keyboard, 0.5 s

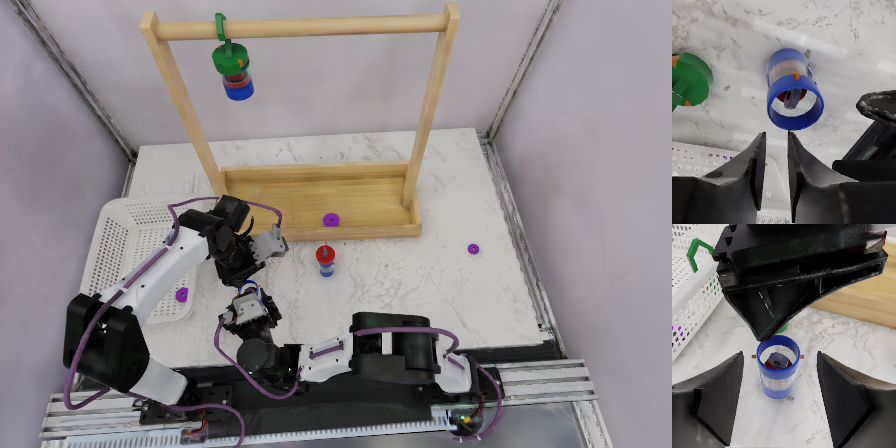R -209 838 295, -36 6 93, 93 -3 37, 60. L -240 857 346, 22 98 3, 39 -6 -92, 16. Camera 965, -1 87 50, 100 1 0

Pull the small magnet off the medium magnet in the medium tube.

R> x1 L> f10 s4 e2
